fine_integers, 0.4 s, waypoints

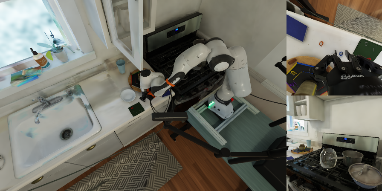R 524 -359 24, -1 3 -100, 95 30 0, 40. Camera 867 132 1056, -28 -44 -85, -84 54 0
52409,-35900,2423,-18465,-25108,-278,4044

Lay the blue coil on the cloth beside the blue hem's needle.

53187,-36954,1153,-18464,-25338,-20,3977
